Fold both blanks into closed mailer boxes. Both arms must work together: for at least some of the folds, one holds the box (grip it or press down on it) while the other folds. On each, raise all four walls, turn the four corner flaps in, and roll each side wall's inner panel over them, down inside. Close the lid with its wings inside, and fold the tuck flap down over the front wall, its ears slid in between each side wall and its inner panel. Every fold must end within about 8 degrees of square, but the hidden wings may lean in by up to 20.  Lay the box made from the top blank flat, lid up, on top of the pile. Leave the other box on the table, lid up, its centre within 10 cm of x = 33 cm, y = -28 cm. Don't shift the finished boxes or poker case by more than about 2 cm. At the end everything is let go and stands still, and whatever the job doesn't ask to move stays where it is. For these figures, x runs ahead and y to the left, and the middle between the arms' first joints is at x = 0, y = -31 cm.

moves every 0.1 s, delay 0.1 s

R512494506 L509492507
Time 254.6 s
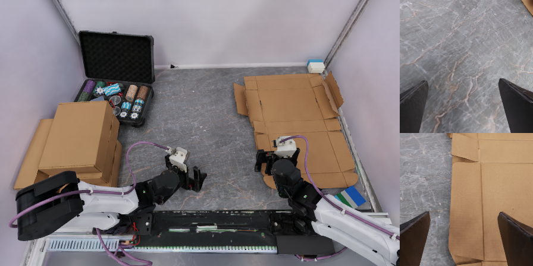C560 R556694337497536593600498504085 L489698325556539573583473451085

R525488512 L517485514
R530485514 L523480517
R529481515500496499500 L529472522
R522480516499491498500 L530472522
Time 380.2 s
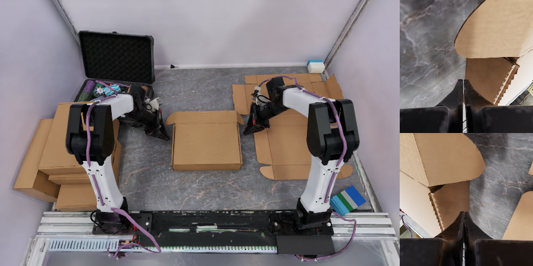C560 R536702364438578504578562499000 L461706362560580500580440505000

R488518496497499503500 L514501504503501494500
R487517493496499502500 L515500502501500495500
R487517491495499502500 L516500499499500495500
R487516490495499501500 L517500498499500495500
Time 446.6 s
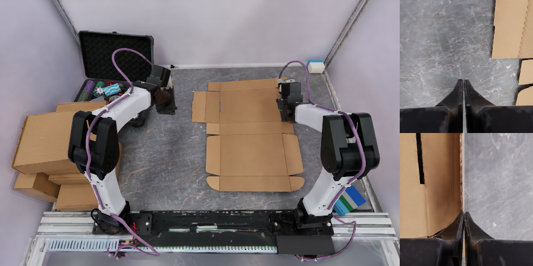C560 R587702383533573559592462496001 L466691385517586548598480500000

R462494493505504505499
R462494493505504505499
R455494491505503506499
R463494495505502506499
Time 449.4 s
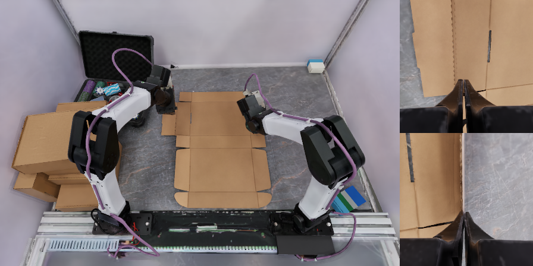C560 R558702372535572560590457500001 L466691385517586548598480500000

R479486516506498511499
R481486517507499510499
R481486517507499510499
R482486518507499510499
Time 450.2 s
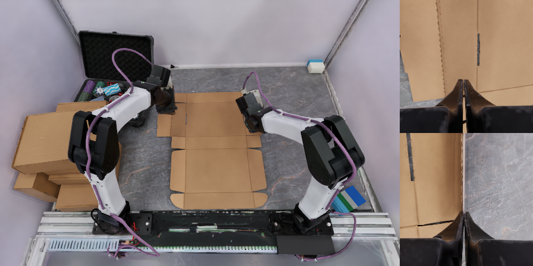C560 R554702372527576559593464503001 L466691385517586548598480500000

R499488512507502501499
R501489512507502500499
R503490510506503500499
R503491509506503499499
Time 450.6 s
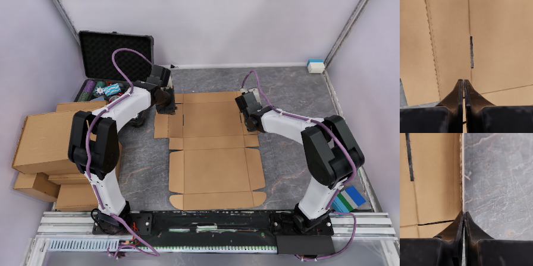C560 R552701374525576561594467503001 L466691385517586548598480500000

R504492507505503499499
R505493505504502498499
R505495502502502498499
R504496501
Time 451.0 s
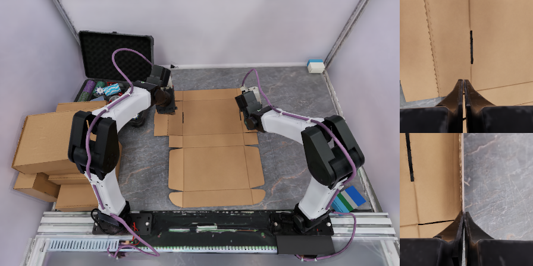C560 R551700375525573563594467501001 L466691385517586548598480500000

R503497500
R503498499
R502500498
R502500497
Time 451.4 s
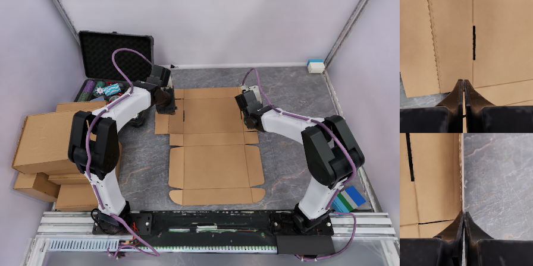C560 R552699376527572564594465500001 L466691385517586548598480500000

R501500497
R501501497
R501502497
R501503497
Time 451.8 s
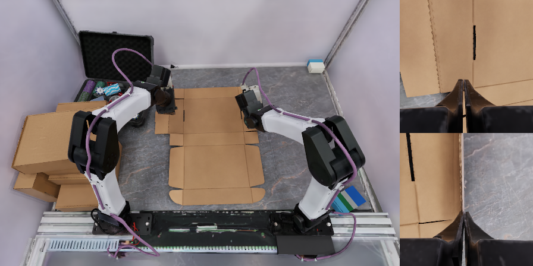C560 R552699376527572564594466500001 L466691385517586548598480500000

R501503497
R501503497 L501514499
R501503497 L501528498500499500500
R501503497 L502541497500498500500
R501503497 L501548494498497500500
R501503497 L503543496498497500500
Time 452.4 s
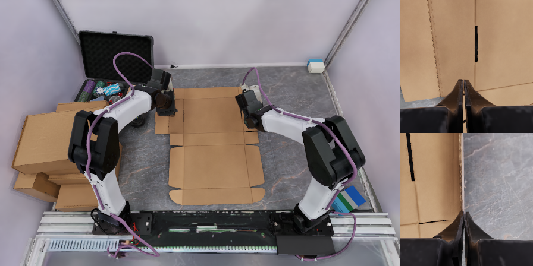C560 R552699376527572564594466500001 L466696384517586548598480500000

R501502498 L504538498
R500502498 L503533499
R500502498 L503531498
R500502499 L502529497
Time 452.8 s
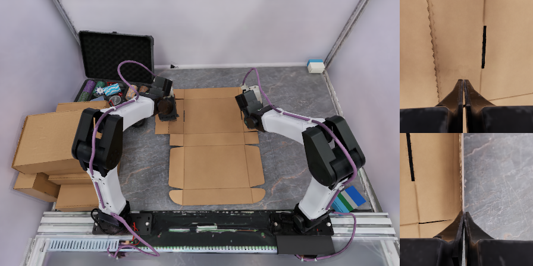C560 R552699376527572564594465500001 L466703384517586549598479502000

L501528495
L501526495
L501524494
L501525494
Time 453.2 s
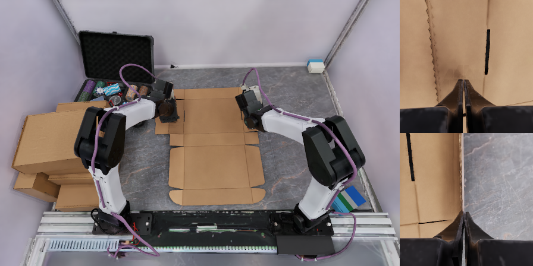C560 R552699376527572564594465500001 L467707385518585550598479502000

L500526493
L500525492497499501500
L500523492497499501500
L500521491497500501500
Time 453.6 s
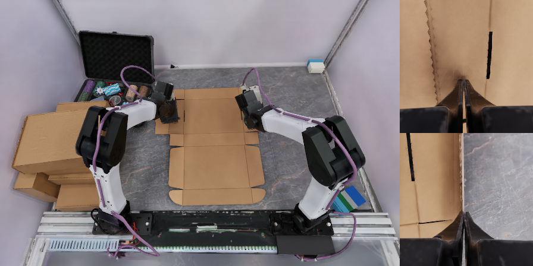C560 R552699376527572563594465500001 L467709385518585550598479501000

L500520491496500502500
L499520490496500502500
L499520490496500502500
L499520490496500502500
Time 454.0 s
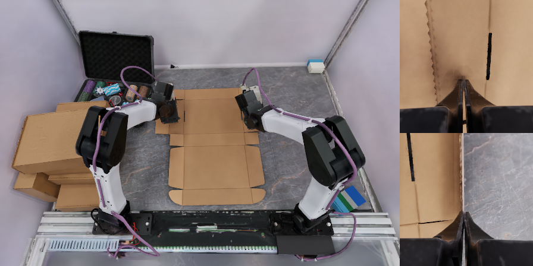C560 R552699375527573563594465500001 L467709386518584551598478501000

L499519490496499502500
L499517490495499502500
L498516490495499502500
L498516490495500502500
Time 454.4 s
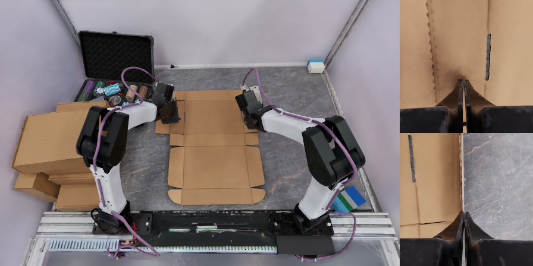C560 R552699375527573563594465500001 L467710386518584552598478501000

L498516490495500502500
R500498494496500501499 L498516490495500502500
R501496488491500501499 L498516489495500502500
R502493482487499500499 L498516490495500502500
R503491478483499500499 L498516489494500502500
R501478480486499501499 L498516489494500502500
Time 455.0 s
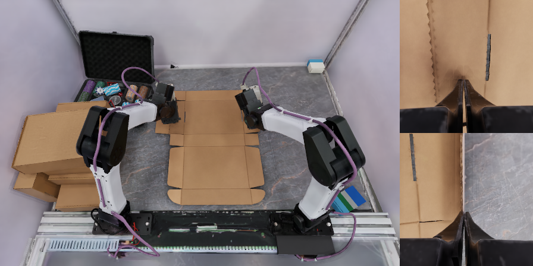C560 R552698375526575560594466501001 L467710386518583552598478501000

R500467482488500502499 L498516489494500502500
R500465482490500501499 L498516489494500502500
R500459482491500501499 L498516489494500502500
R498457482492500502499 L498516489494500502500
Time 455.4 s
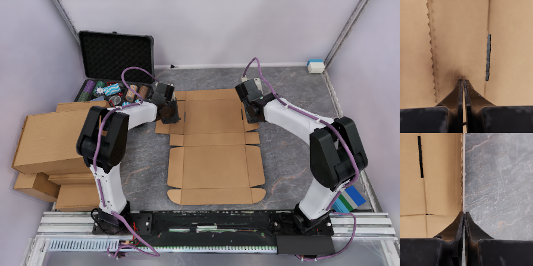C560 R550689375524578558595470502001 L467710386518583552598478501000

R499461482492501501499 L498516489494500502500
R496459482493501501499 L498516489494500502500
R493458482493501500499 L497516489494500502500
R492460483493501499499 L498516489494500502500
